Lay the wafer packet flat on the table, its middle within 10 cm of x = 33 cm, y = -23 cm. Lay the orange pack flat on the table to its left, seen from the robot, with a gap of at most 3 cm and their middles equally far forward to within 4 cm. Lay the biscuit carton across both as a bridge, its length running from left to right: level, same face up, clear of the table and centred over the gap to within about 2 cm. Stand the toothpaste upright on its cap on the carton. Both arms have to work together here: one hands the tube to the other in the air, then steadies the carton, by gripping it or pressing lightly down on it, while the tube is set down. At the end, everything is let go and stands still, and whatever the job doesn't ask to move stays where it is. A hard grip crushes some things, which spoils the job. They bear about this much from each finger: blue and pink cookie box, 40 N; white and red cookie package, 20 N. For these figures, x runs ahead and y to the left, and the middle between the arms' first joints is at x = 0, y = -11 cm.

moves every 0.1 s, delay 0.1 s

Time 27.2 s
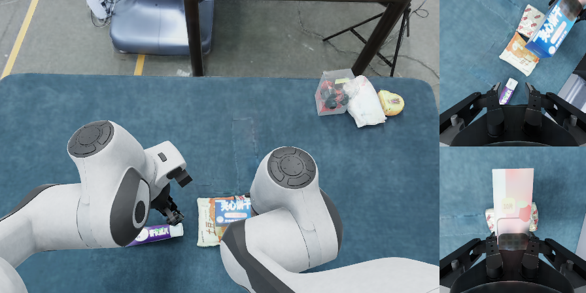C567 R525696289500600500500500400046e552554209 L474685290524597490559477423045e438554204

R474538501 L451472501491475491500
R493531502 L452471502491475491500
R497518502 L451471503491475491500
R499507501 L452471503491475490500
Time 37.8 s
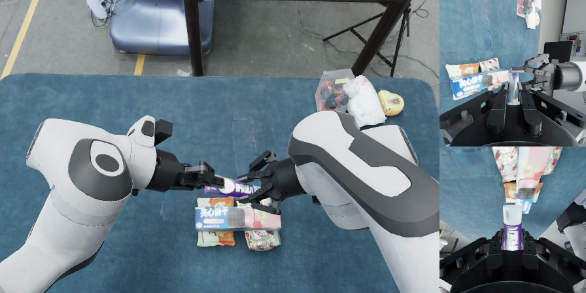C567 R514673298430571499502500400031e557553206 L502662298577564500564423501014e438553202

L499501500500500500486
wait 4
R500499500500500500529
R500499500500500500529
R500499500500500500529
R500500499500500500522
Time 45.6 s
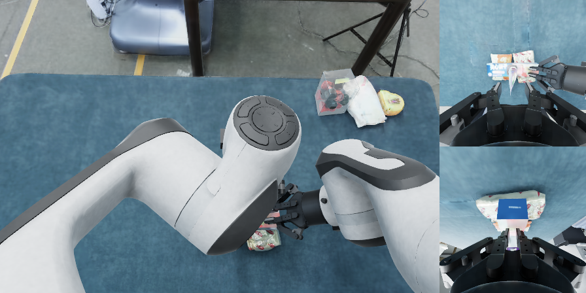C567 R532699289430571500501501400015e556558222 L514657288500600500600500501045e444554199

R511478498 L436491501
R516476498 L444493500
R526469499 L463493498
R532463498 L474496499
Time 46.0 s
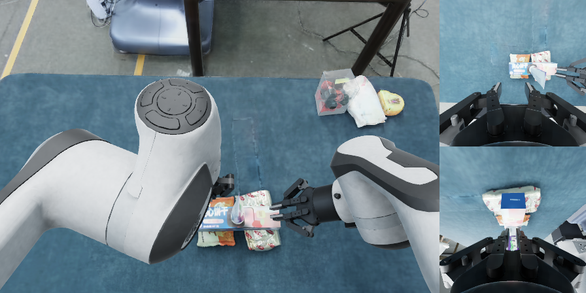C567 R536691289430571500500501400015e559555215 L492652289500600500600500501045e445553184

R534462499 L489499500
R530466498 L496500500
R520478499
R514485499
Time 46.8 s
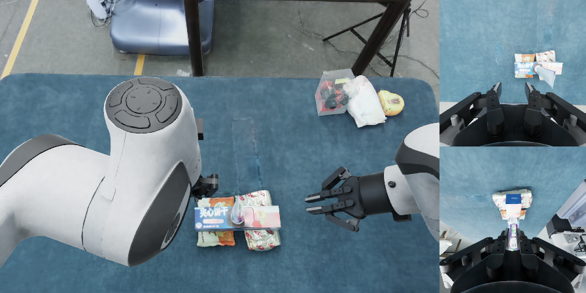C567 R552672289430571500500501400015e564553201 L486651288500600500600500501045e445554181

hold
hold
hold
hold
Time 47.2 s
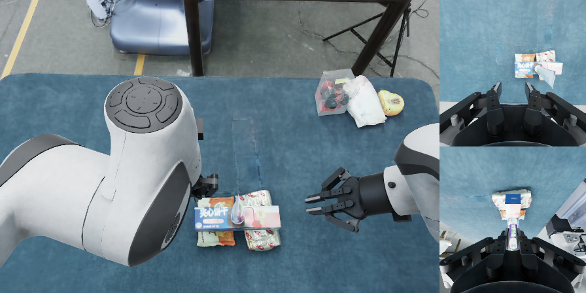C567 R552672289430571500501501400015e564553201 L486651288500600499600500501045e445554181

hold
hold
hold
hold
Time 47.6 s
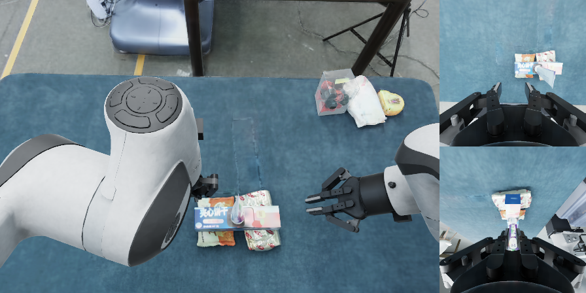C567 R552672289430571500501501400015e564553201 L486651288500600499600500501045e445554181

hold
hold
hold
hold
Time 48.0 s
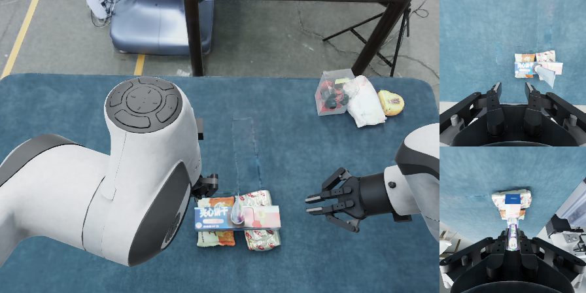C567 R552672289430571500501500400015e564553201 L486651288500600499600500501045e445554181

done
